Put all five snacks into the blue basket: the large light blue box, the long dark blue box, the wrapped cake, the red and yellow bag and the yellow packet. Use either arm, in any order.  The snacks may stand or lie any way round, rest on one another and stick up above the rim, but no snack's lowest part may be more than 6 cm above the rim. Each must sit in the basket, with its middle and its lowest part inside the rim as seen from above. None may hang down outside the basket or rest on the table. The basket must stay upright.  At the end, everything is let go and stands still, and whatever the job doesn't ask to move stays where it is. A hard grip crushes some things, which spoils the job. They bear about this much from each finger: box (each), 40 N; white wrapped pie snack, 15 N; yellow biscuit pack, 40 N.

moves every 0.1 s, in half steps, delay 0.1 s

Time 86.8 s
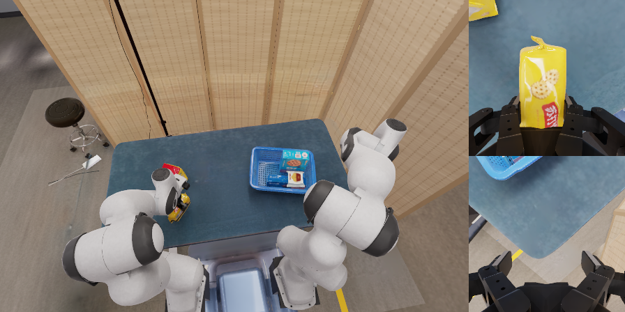C557 R637750392500600500560500580085e567647303 L425789367498600499587502451042e429647284

L603434529501526496490
L578458520499518496490
L580466522497520495490
L583470524495520495490
L595468530495524495490
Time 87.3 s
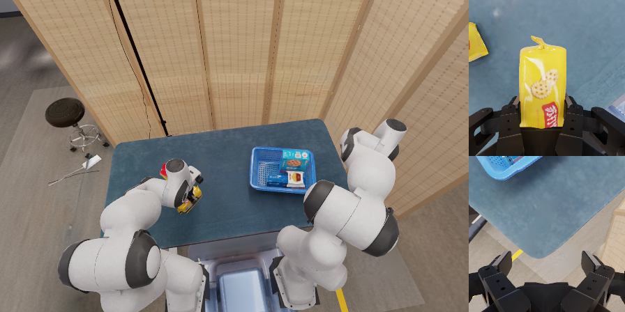C557 R637750392500600500560500580085e567647303 L439779372497600502579504439042e428647278

L577474526495520495490
L581478528495524495490
L583480528495526495490
L594480532495528495490
L579484526495524495490
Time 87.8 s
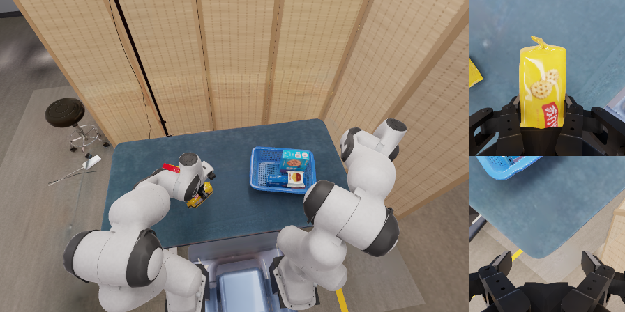C557 R637750392500600500560500580085e567647303 L453775377497600503571504429042e430647281

L583484528495524495490
L584484531493526495490
L594482534493530495490
L579484528493524495490
L585484529494524497490
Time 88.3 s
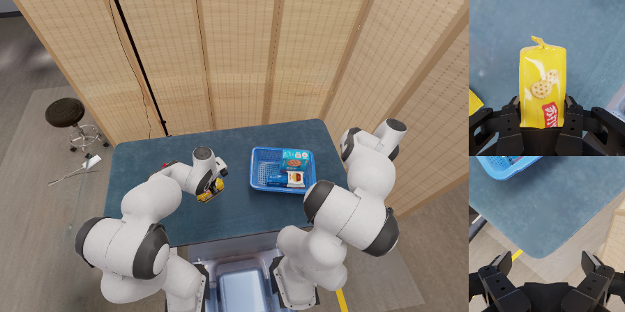C557 R637750392500600500560500580085e567647303 L466773382498600503560504420042e433646287

L589484529492526497490
L598482533492530497490
L581486526493524495490
L585486529493526495490
L587486529493526495490
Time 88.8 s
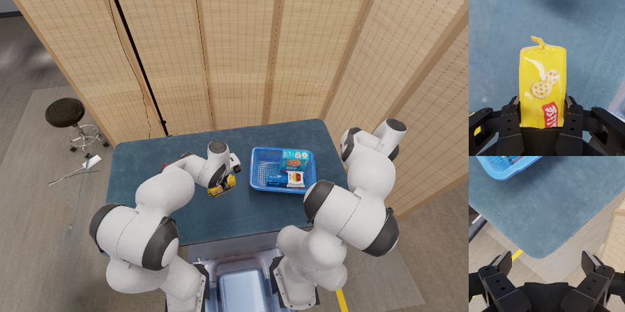C557 R637750392500600500560500580085e567647303 L480770387497600503549504413042e439647293

L596482532492530497490
L581484526494524497490
L587484529494524497490
L591484530493526495490
L600482533493530495490
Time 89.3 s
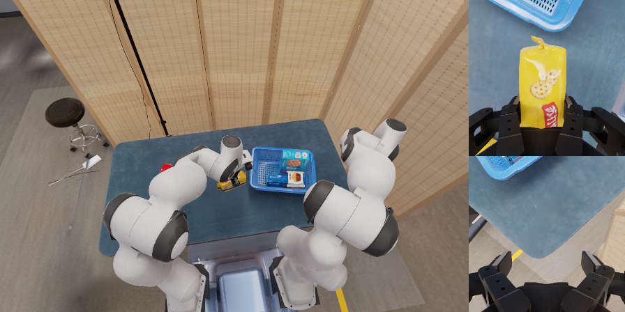C557 R637750392500600500560500580085e567647303 L493768392497600503536504407042e444648299

L583486526493524495490
L587486527492526497490
L591486528492528497490
L600482533492530497490
L585484527492524497490
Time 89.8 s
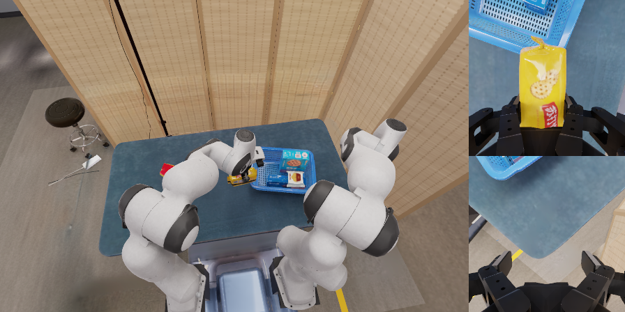C557 R637750392500600500560500580085e567647303 L507766397498600503521504402042e451650306

L589484527492524497490
L593484528492526497490
L603480531493530495490
L587484525493526495490
L591486526492526497490
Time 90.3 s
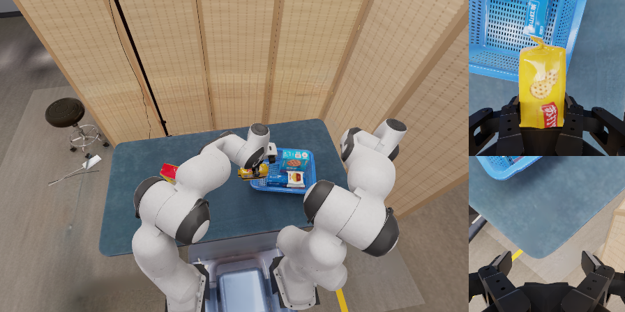C557 R637750392500600500560500580085e567647303 L520763402498600503509504400043e457653312

L593490528492526497490
L603488531492528497490
L587490525492522497490
L583500524492518497490
L576508521494516497490
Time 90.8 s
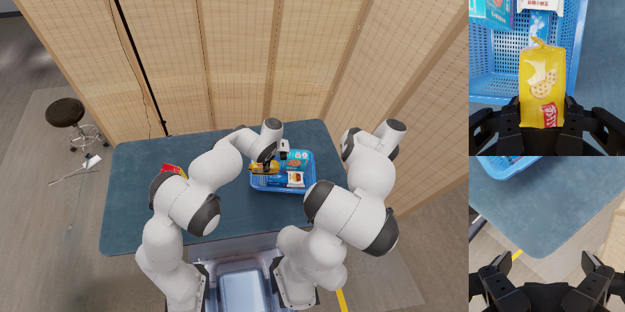C557 R637750392500600500560500580085e567647303 L534762407498600503497503400043e464658319

L570512520494514497490
L564512516494512497490
L557508512494510497490
L545508509494510497490
L536508505494508497490
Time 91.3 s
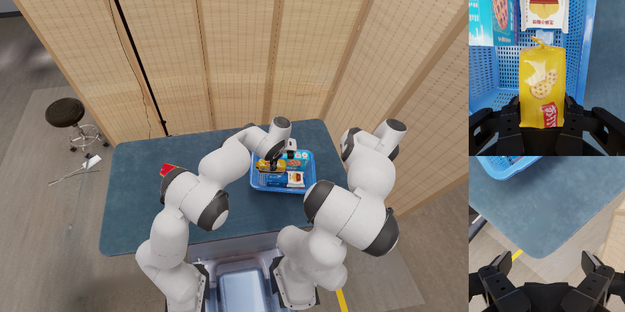C557 R637750392500600500560500580085e567647303 L542765411499600502494502400043e469663323

L528510500494508499490
L527510498494508499490
L527510498494508497490
L527510498496508497490
L525504498496508497490
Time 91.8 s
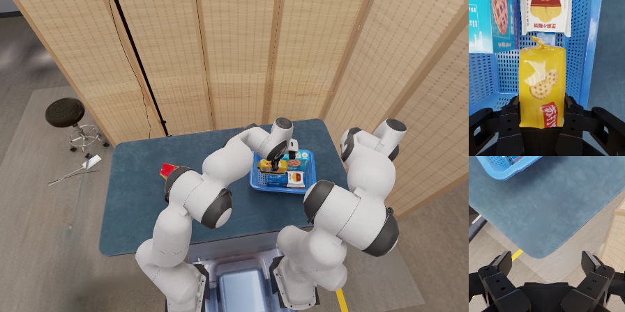C557 R637750392500600500560500580085e567647303 L543769411498600502493501400043e471665325

L523498497496506497490
L523494497497506495490
L521492497499506496490
L521492497499506496490
L521492497497506495490
L519494497496506497490
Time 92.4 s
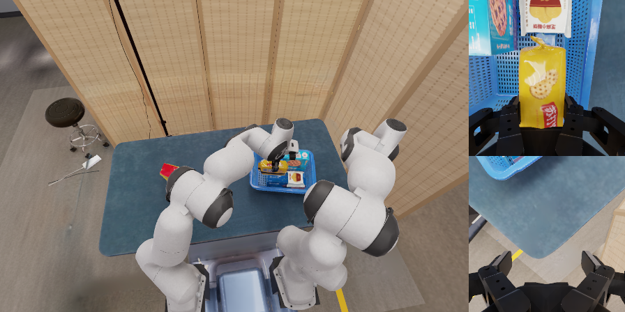C557 R637750392500600500560500580085e567647303 L544770411498600501492501400043e471666326

L512496498
L504500499
hold
L496502501
L496500501
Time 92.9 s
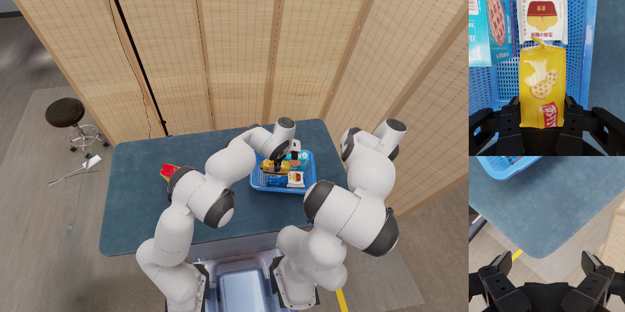C557 R637750392500600500560500580085e567647303 L547769411499600500490500401043e472667326

hold
hold
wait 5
L498526498
L498550498
L498554498
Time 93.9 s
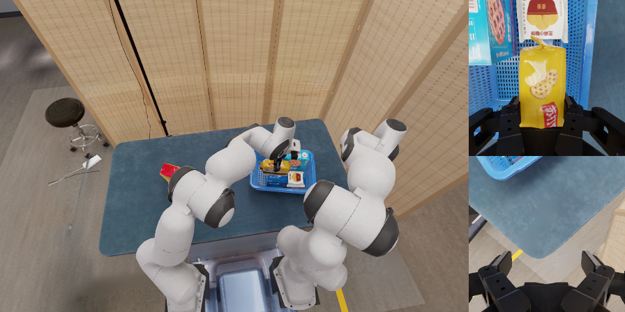C557 R637750392500600500560500580085e567647303 L546770411499600499490499401042e473667327

L500562500
L502558500
L502552500505500497490
L500544500505500497490
L500536500505500497490
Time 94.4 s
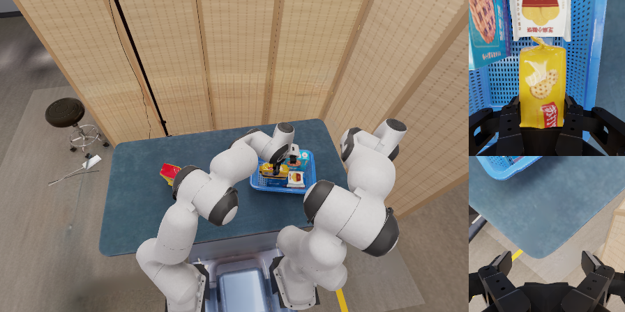C557 R637750392500600500560500580085e567647303 L546779411498600498490498401042e475670329

L500528498505500497490
L500524498505500497490
L498524498505500497490
L498524498505500497490
L498524498505500497490
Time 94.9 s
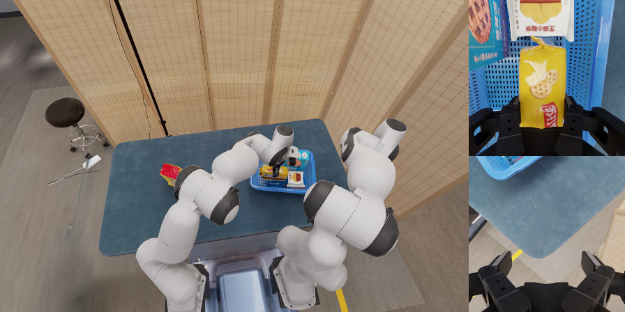C557 R637750392500600500560500580085e567647303 L546784411498600498490498401042e476672330

L498518498505500497490
L498514498
L498508500
L498506500
L498506500
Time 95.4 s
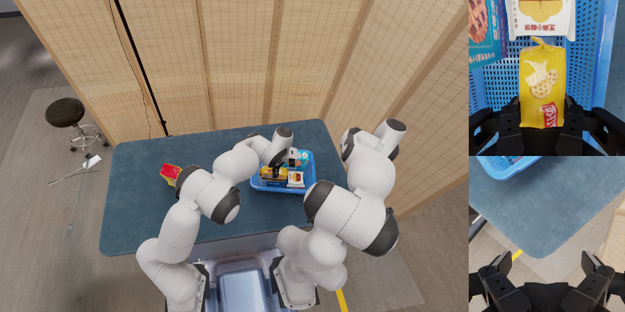C557 R637750392500600500560500580085e567647303 L546786411498600498490498401042e476672331

L498506498
L498506498
L497502495
L497498495
L497498495
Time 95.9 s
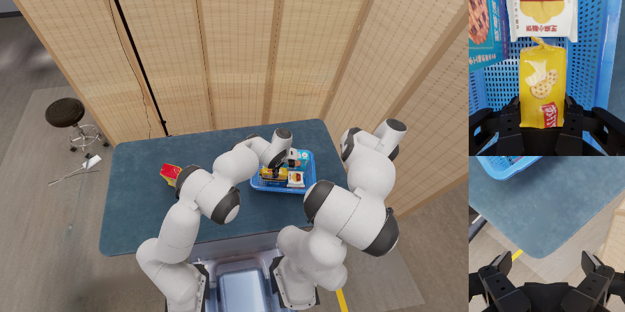C557 R637750392500600500560500580085e567647303 L547787411499600500490500401042e476672331

L497498495
L496498497
L496498497
hold
hold
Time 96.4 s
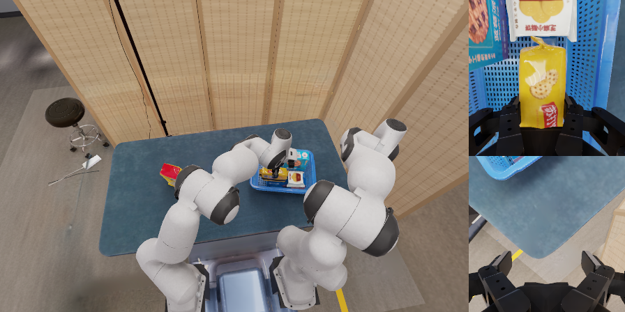C557 R637750392500600500560500580085e567647303 L546786411500600500490500401042e476672330

hold
hold
L500498500500500500524
L500498500500500500524
L500498500500500500524
L500498500500500500517
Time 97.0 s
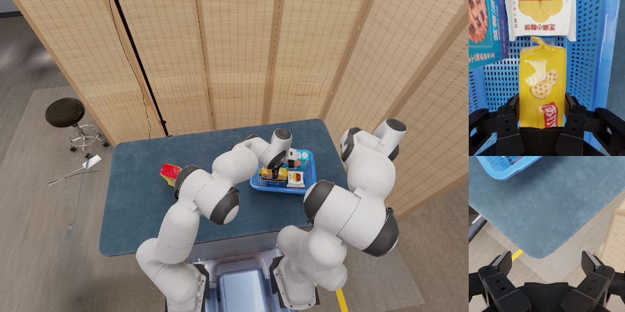C557 R637750392500600500560500580085e567647303 L546786411500600500490500401057e476672330

L500500500500500500509
hold
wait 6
L496480501
L492458501
L468428499
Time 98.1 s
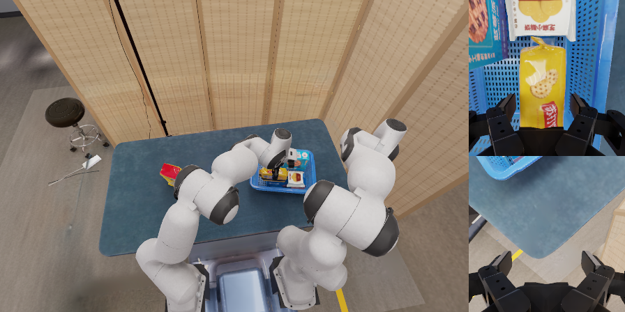C557 R637750392500600500560500580085e567647303 L546785411500600501490501401066e474670329

L444404498
L422410496498504502519
L406424492498506502519
L400442489498508502516
L421466486498508502507
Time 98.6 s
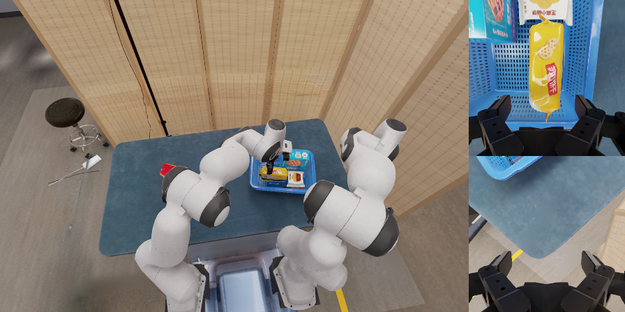C557 R637750392500600500560500580085e567647303 L537771413500600501491501400081e468664325

L421478486498510500500
L419482488498510500500
L408482490498510500500
L426484493500508500500
L422484495500510498500
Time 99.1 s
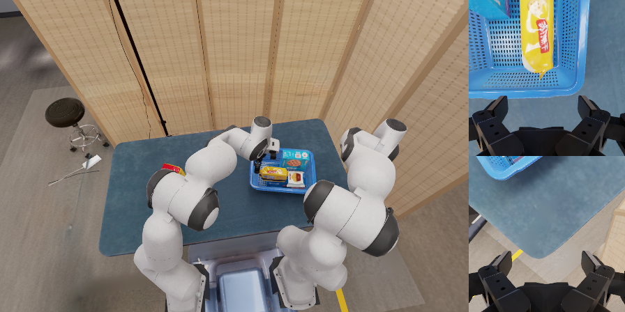C557 R637750392500600500560500580085e567647303 L521767411499600500488500401085e460658320

L420486496500510498500
L410488497500510498500
L427490499501508496500
L423492499503508496500
L421492500503510496500
